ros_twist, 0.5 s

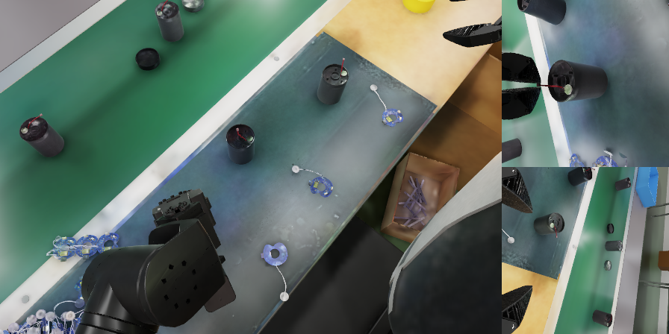R 269 -442 224, 77 32 -55, 38 -92 -1, 92. L 429 137 106, 50 -19 -84, 38 92 2, 3. Camera 175 217 792, 26 -29 -92, -75 -66 0

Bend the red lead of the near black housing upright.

right_twist: {linear: {x: 0.000, y: 0.000, z: 0.000}, angular: {x: 0.00, y: 0.00, z: 0.00}}
right_gripper: {position: 0.092}
left_twist: {linear: {x: -0.020, y: 0.001, z: 0.010}, angular: {x: -0.22, y: -0.61, z: -0.29}}
left_gripper: {position: 0.000}
